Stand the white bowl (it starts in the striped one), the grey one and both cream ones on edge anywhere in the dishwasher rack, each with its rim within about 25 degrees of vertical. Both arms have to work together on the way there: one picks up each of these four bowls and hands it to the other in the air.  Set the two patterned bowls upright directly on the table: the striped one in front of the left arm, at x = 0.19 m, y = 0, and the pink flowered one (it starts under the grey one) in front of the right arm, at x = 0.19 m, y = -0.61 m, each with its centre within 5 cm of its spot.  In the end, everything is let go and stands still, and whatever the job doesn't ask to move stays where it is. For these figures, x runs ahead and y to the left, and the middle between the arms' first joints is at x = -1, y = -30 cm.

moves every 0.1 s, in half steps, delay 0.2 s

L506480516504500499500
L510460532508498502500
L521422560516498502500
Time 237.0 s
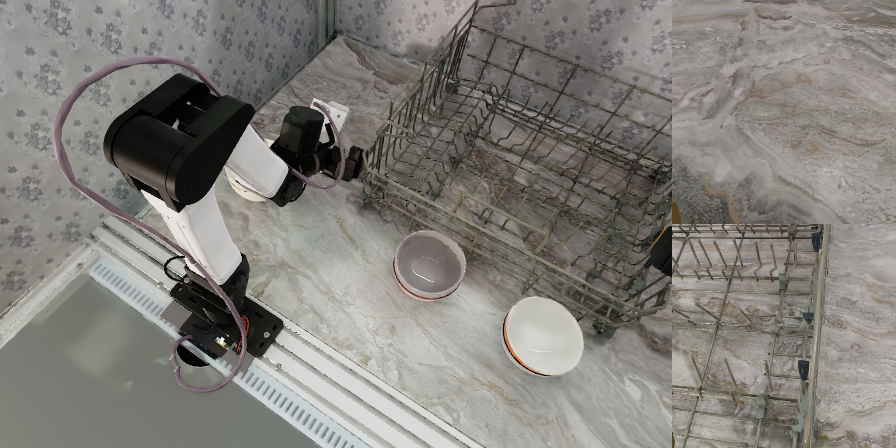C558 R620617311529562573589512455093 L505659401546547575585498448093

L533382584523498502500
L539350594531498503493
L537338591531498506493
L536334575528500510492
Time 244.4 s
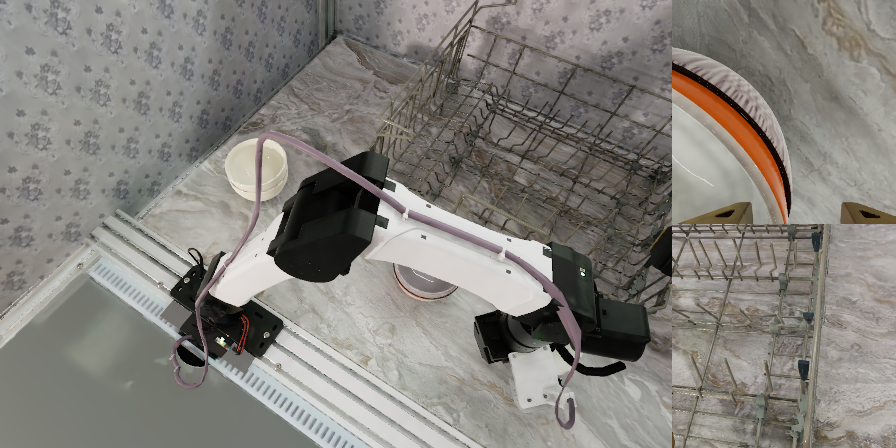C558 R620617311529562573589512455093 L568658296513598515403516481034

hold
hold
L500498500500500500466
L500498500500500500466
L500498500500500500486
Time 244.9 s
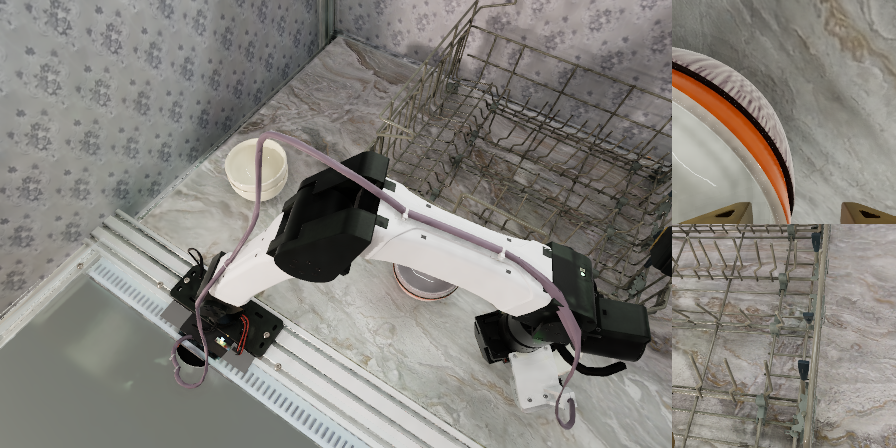C558 R620617311529562573589512455093 L569658296514598515403517481024

L496500501499500503495
L496500501499498503495
L494500499499498503495
R488488503501504512500 L483486492
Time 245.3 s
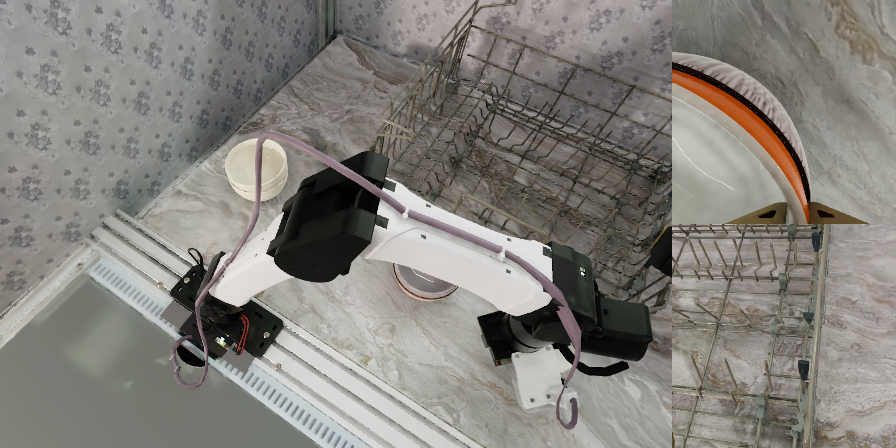C558 R620617311529562573589512455093 L569657296515598515403518482005

R477474506501508523500 L469472487
R456446513502514542490 L459458482501496504495
R440420519504520555490 L447446478499492506495
R421404519503526573486 L448418473498492501495
R410406513499530585491 L455390465498494494495
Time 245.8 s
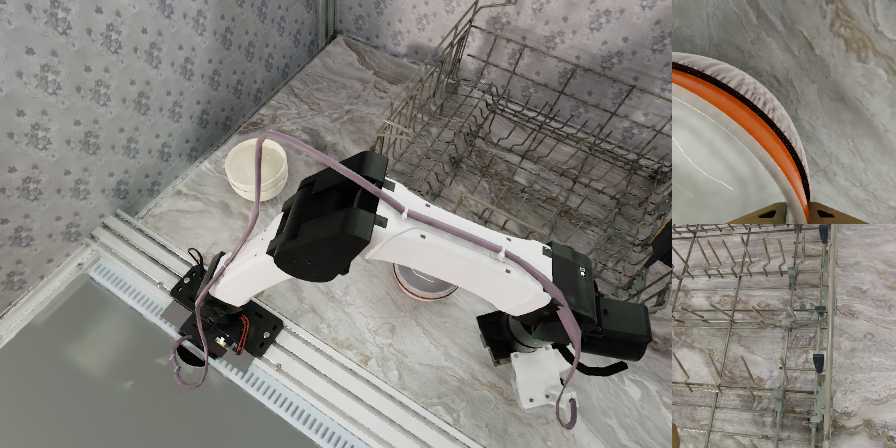C558 R616613313524565572585521452086 L568657296513598515403516481005

R403414510493532594487 L460366466497498485495
R398420506488534597491 L461350471497498478495
R395430506483534600487 L451342485500498471495
R394436507482534602491 L442338500503496464495
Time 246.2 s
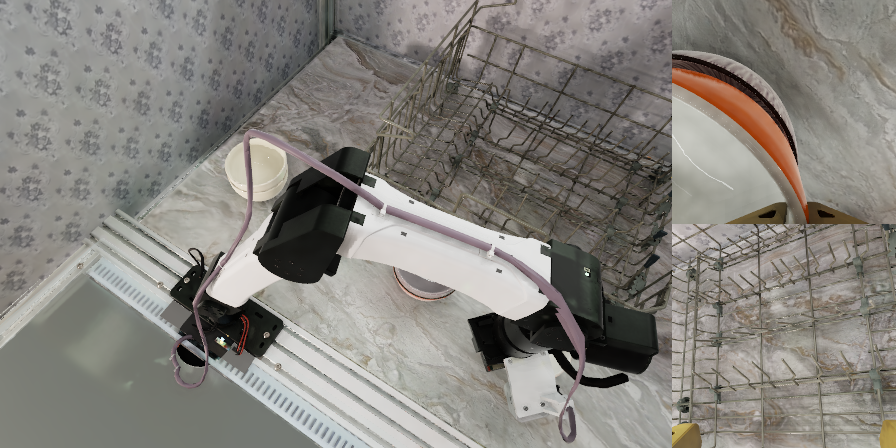C558 R605594319509568573566551445069 L562648292511598515403514480005

R395450513479534601487 L440332521506490452495
R397458519477534602491 L439328539510484443495
R405474528478532597488 L437346571516474441495
R413484532479532591492 L442362592519466442495
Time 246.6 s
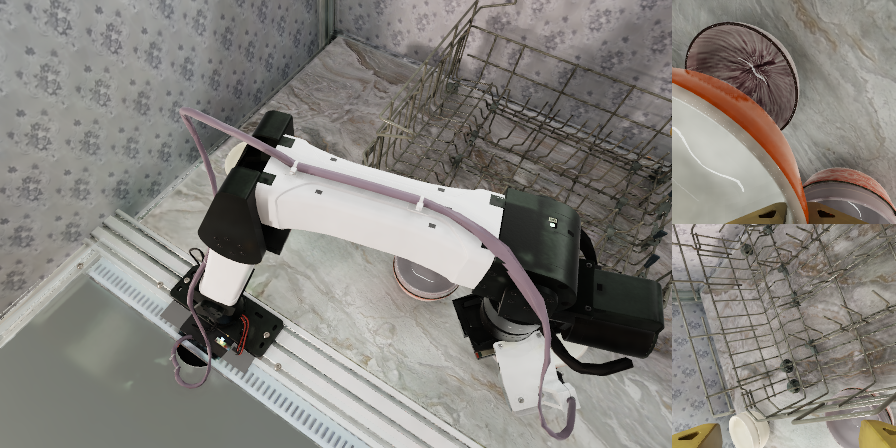C558 R590582324488569571530571436053 L554625292527595516407530480005

R430492533482528577492 L453388621525454444495
R443490534488524564500 L465400637528444445495
R466484528495516542500 L495424653536434449495
R478480522502510525500 L519438656543428449495
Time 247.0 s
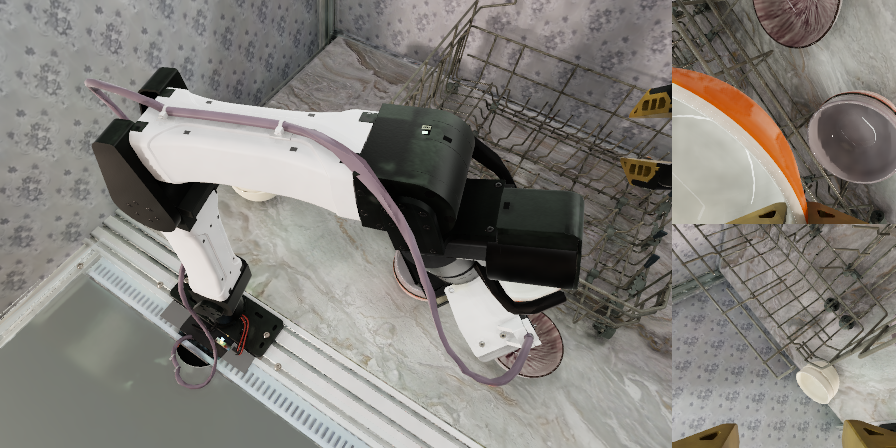C558 R578581328471568567491568427041 L543607306545585528419552473005

R487480516505504514500 L563462626549434455495
R487480513507500510500 L595478598554440459495
R489482512507498507500 L626500550553456464495
R489482512508498504500 L639506517549468465495
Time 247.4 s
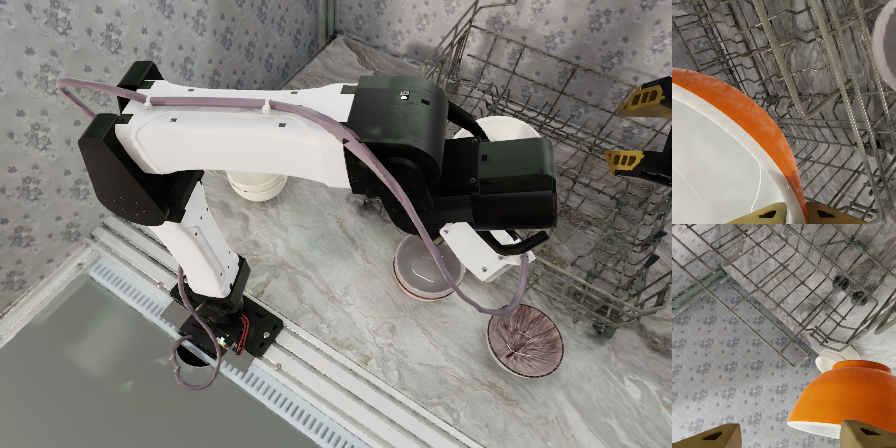C558 R576581330467567567478563426040 L543603327541570558435567465005

R491484511507498503500 L621488493541480460495
R493490507 L600468481531486457495
R498496504 L561450480523490458495
L537444487516492463495
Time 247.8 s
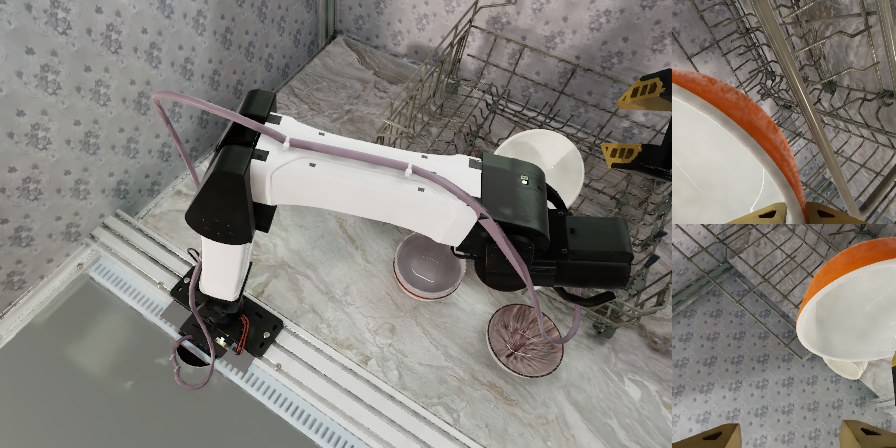C558 R575579331466565568477565427040 L561615331532557576437572473005

L519446497511492466495
L516448499510492469495
L518450498509494470495
L518452498509494470495
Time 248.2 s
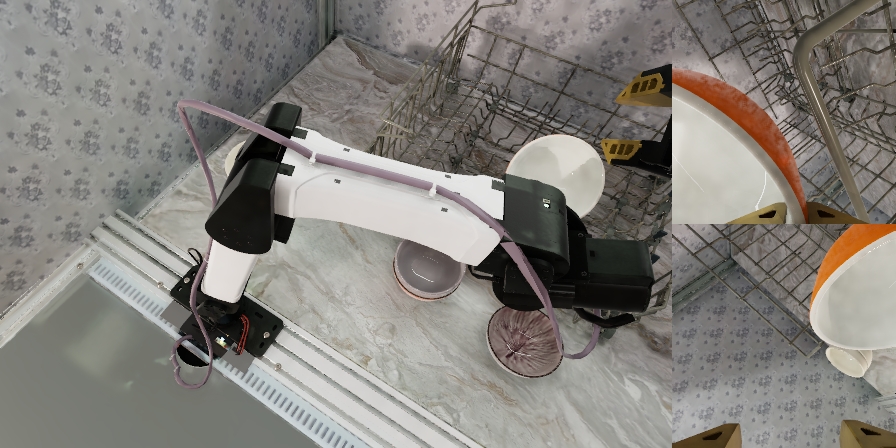C558 R575578331465564569477565428040 L565614329534552579440576476005

L515458497507494474495
L509468499507496481495
L504478499505498489495
L501490502
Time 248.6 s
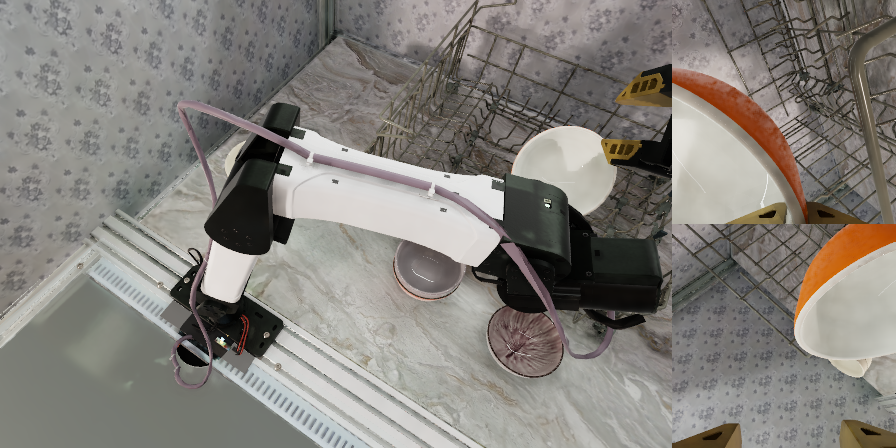C558 R575578331465564569477565428040 L567610328537546581448582476005

L498496501
hold
hold
hold
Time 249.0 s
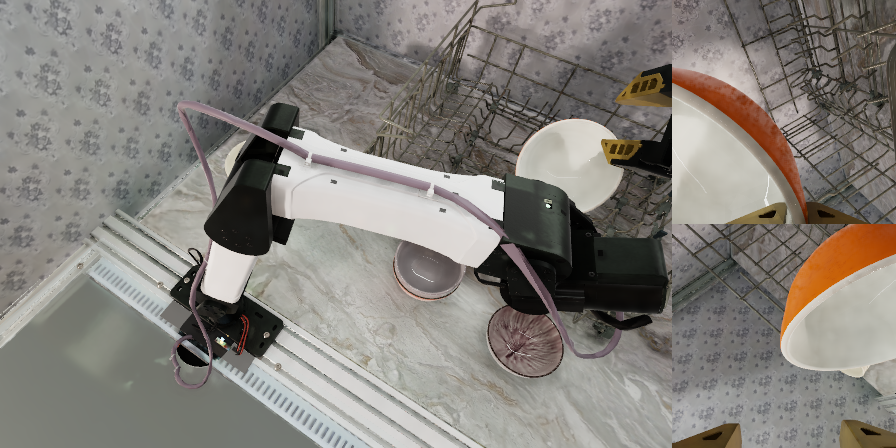C558 R575578331465564569477565428040 L568608329538543582452585478005

hold
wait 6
R498512511
R494526523498498501500
R487540542501496502500
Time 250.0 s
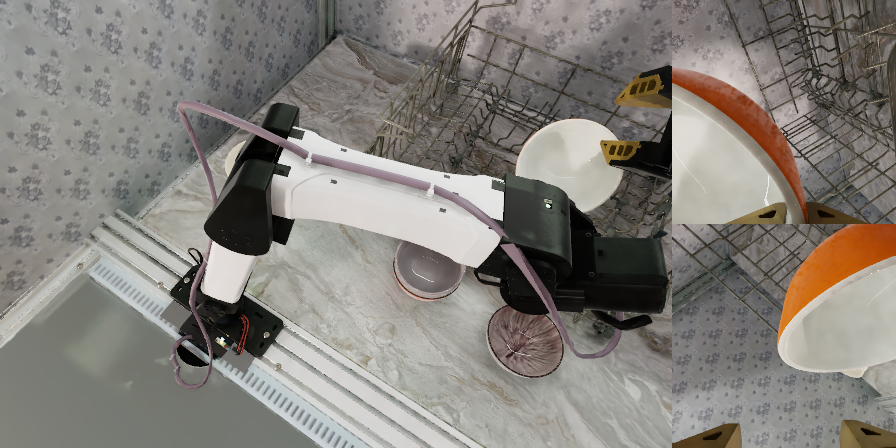C558 R575579332465564568477565427040 L568608329538543582452585478005

R483542557504494502500
R483542564507496503500
R484540569507498503500
R489528558507500500494
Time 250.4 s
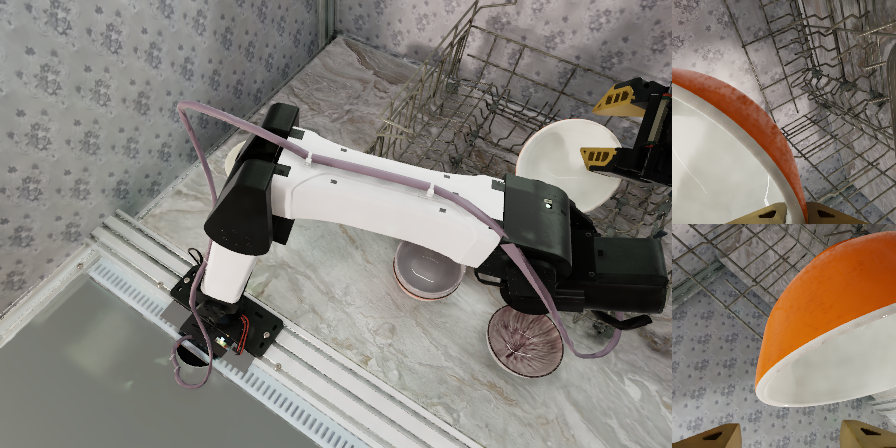C558 R573586336464566566478563425040 L568608329538543582451585478005

R492518549506502498494
R498506533506504498500
R502502521503504498500
R505502514 L497504499
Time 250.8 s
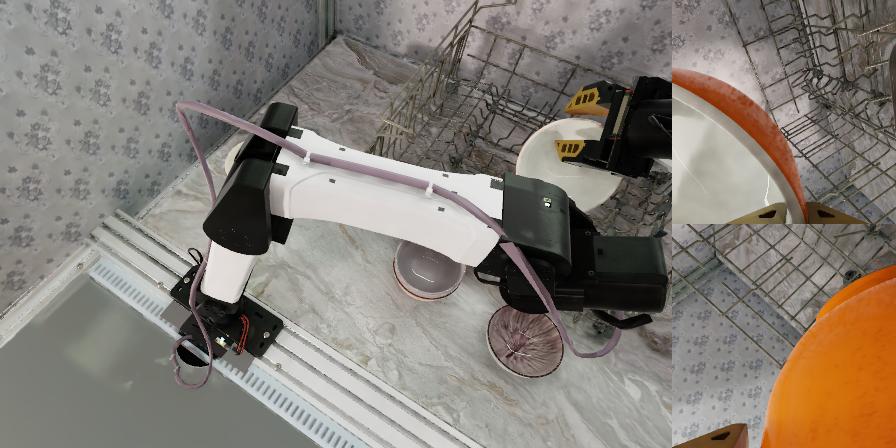C558 R571592343462565566479563426034 L568608329538543582452585478005

R505504511 L499504498
R505504511
R505504511
R504504509502504499466
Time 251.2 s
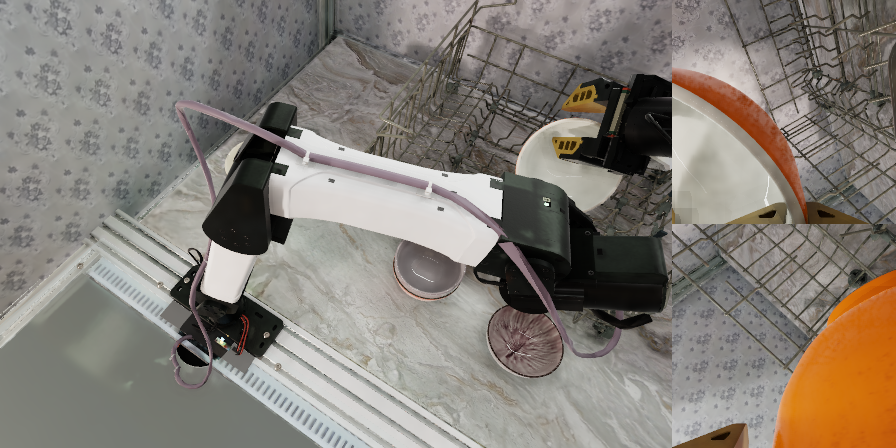C558 R570592344462564567479564426034 L567608328538543582452585478005

R503500508502504499466
R502496506504502499487 L500504500
R502490506504502499488 L505500497
R502490506504502499488 L505500497
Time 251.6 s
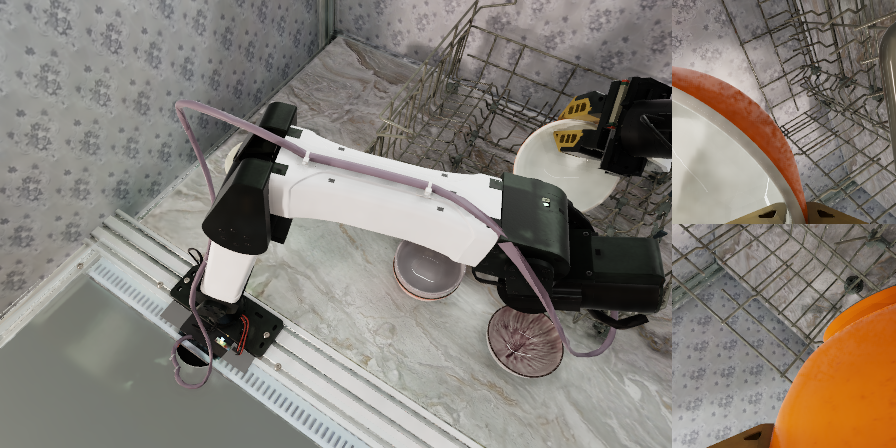C558 R571593344463565566478563426013 L567608329537543582449584479005

R502490506504502499489 L505500497
R502490506 L503500498497498495519
R502490506 L503500498497498495519
R502490506 L503500498498500497515
R499492498
R497494495
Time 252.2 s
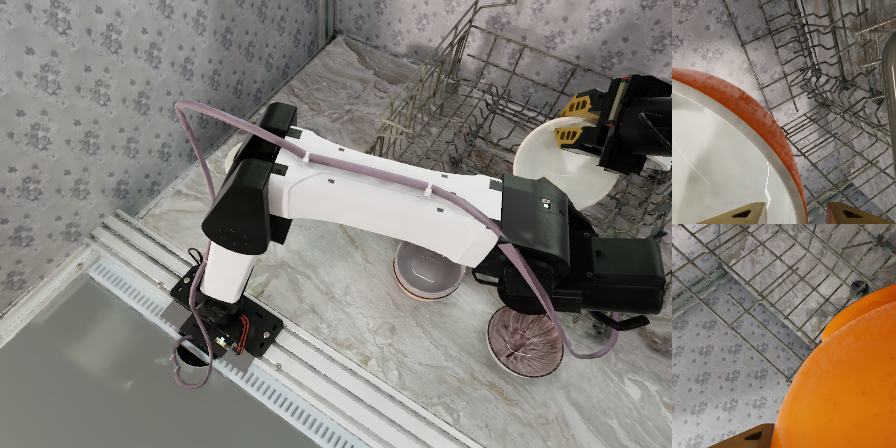C558 R572593346465565568477564427012 L567608328538543582451584478022

R497494495
R497494495 L487498492500500507500
R497494495 L475492481503500512500
R497494495 L456486460491502511500
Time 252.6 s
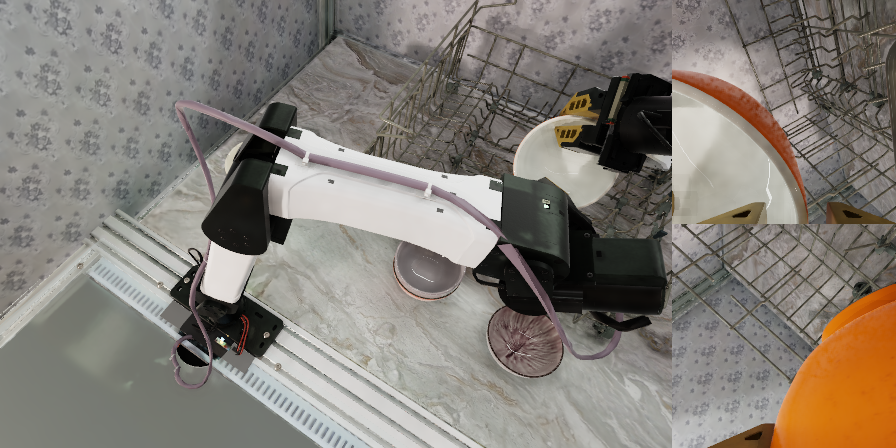C558 R572593346465565568477565427012 L567608328538543582452585478023

R497494495 L440490444480504513500
R507488517512496489490 L415518446463504520500
R518480541522496475490 L392540455449502527500
R535484580534498458490 L381566477431494534508
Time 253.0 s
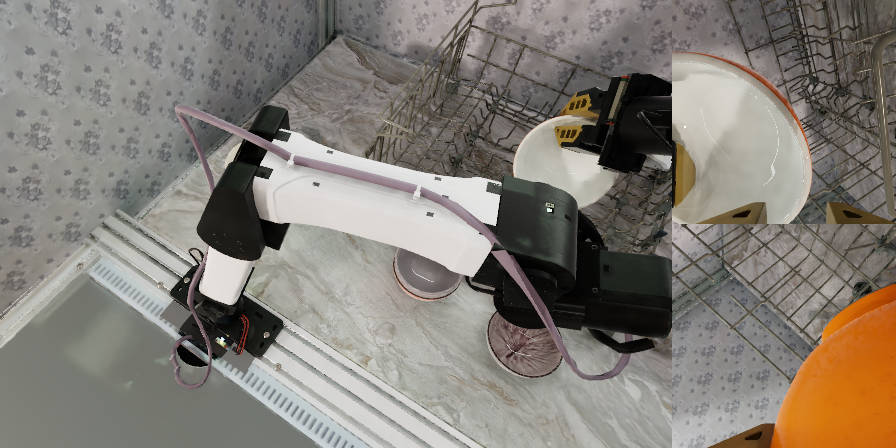C558 R572593346465565568477565427012 L564604321541547578453584473023

R548492615541504446490 L376592492420488542508
R567526636542508433490 L390624494414486551508
R578548645541510424490 L405644499412484555500
R588554634538510424490 L424652491413484556505
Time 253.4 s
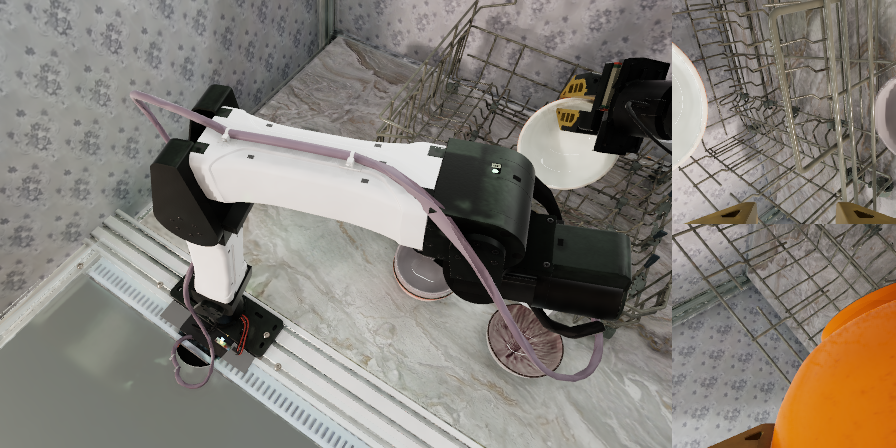C558 R575593356473561575490575435012 L550607318538572558449568448031

R589560621535510426490 L442650481414486551500
R574552595531506438490 L459626475424490541500
R558538575529502449490 L475606474435494532500
R542512549524502464490 L487574470455500523500
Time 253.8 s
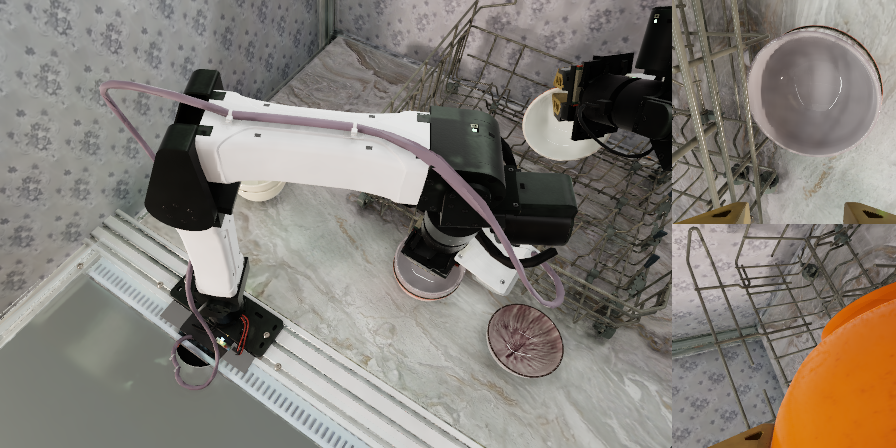C558 R583604374492555583514583446012 L539626322513595529447531421036

R536494531519504475490 L492554474469504518500
R532488519515506483490 L492544477481508518500
R531494513510506486490 L489540483485506517500
R530502509507508488490 L488538489488506518500
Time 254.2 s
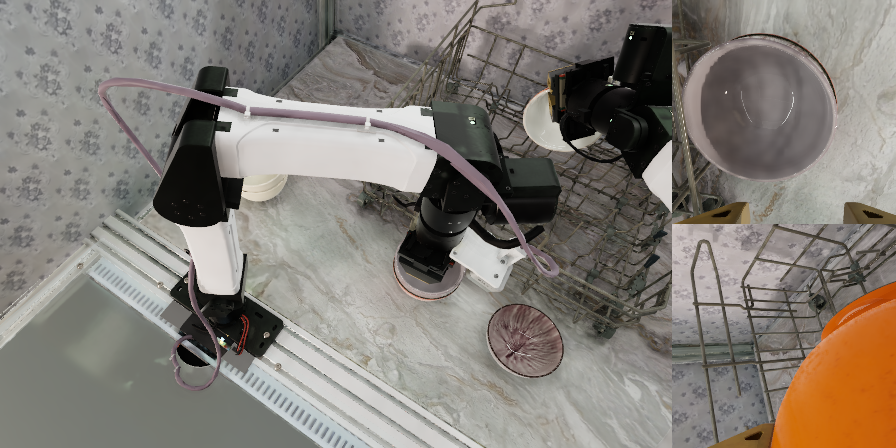C558 R585608381496549587527584454012 L538633321508599511449514415036

R530504509505508489490 L487538492490506517500
R526506507503508493490 L487534495491504516500
R518504505502506496490 L489520498495504511500
R508506502 L496506498
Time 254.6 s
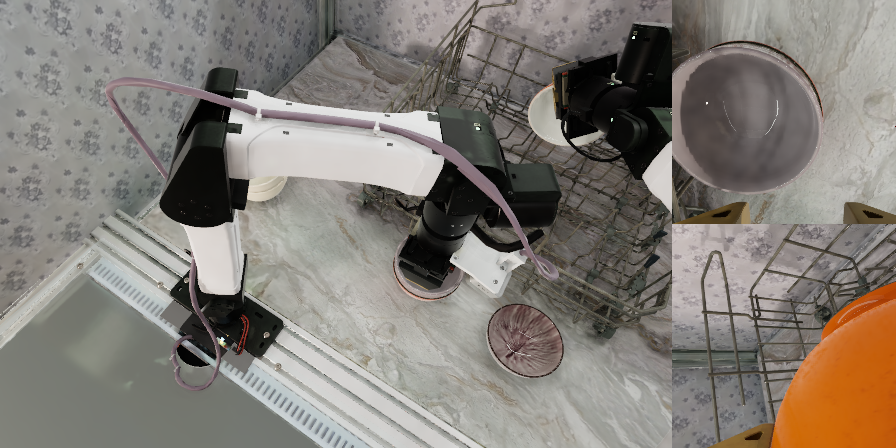C558 R588607381499547589530585456012 L538636320504600507447508416036

R501508502
R497506499
hold
hold
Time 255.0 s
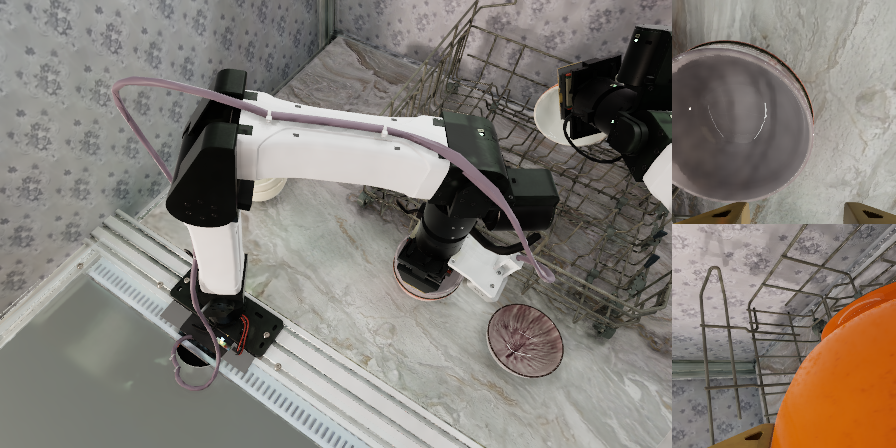C558 R590607382502546589530585456012 L538638319502600505445505417036

hold
R500512500497500499490 L496500501503498498500
R503524501496502498490 L493502500506498494500
R504548499494504494490 L491510501507496493500
R507568500493506493490 L494512502510496491500
R504580499493506490490 L501510504512494485500
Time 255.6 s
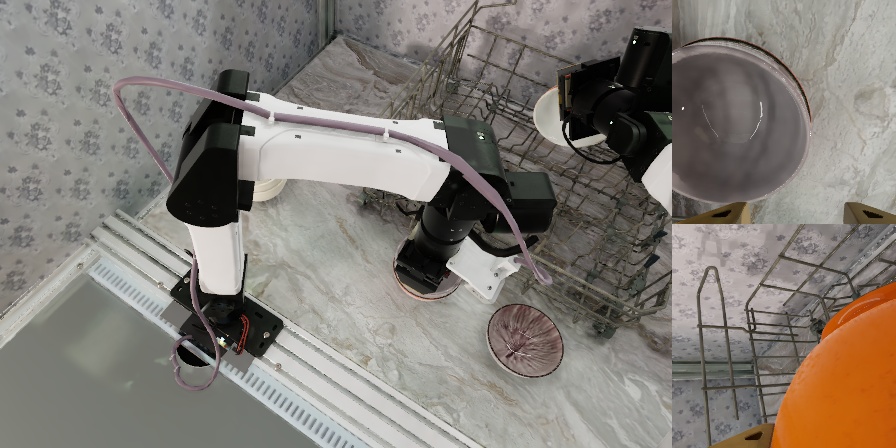C558 R590608382502546589530584456012 L537639319501600505445505417036

R500580500496506491490 L503512505512492482500
R497570502500504493490 L505516504512492482500
R491560504503502493490 L508520504511494481500
R487548506505500497490 L511518502511494481500
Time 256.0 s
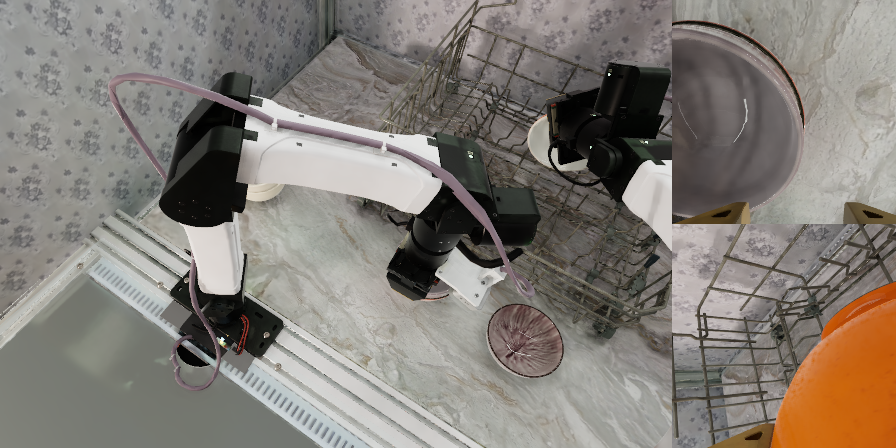C558 R592623381508551585531580449012 L534646319499600507446505416036

R488542508506498498490 L512518504509496482500
R492540510506498498490 L517512503508496483500
R498540511506498498490 L517512503509496484500
R502538511 L515510504505498487500
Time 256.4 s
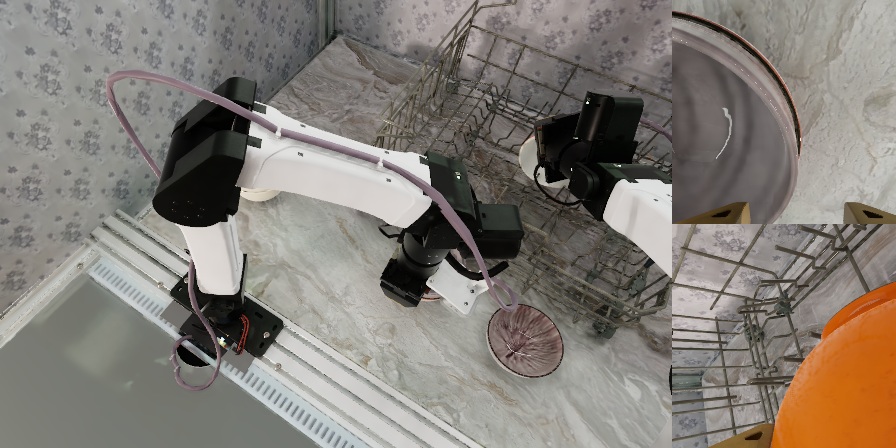C558 R592633380509552585532579448012 L533652320500600509447508416036

R507536510504500499490 L512512504503498491500
R507526510 L513510501502500492500
R507520507503502498490 L511508498500502493500
R506510506 L508506497499502496500
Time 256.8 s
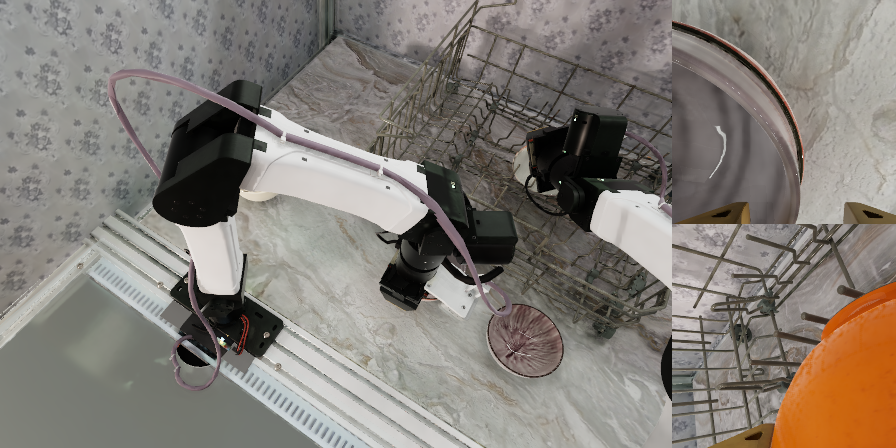C558 R592641382509551586533580449012 L534656320502600509447509416036

R506504501 L506504498
R506502501 L506500498
R504502499 L506500498
R504504499 L506500498
